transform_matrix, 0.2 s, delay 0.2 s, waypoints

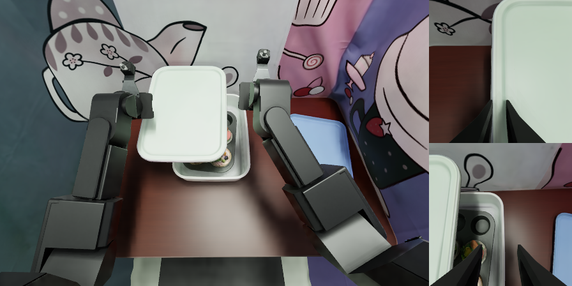R 607 -80 215, 65 2 -76, -1 -100 -4, 42. L 603 235 190, 67 -6 -74, -3 -100 5, 16. Base. Camera 218 26 628, 50 1 -86, 0 -100 -1
right matrix: 0.760 -0.014 0.650 0.607 -0.038 -0.999 0.023 -0.080 0.649 -0.042 -0.760 0.215; gripper: 0.042
left matrix: 0.743 -0.031 0.669 0.603 0.013 -0.998 -0.060 0.235 0.669 0.053 -0.741 0.190; gripper: 0.016
base: 0.000 0.000 0.000

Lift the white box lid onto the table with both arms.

right matrix: 0.761 -0.013 0.648 0.607 -0.037 -0.999 0.024 -0.078 0.647 -0.042 -0.761 0.216
left matrix: 0.759 -0.021 0.651 0.598 0.011 -0.999 -0.046 0.291 0.651 0.042 -0.758 0.184; gripper: 0.000
base: 0.000 0.000 0.001
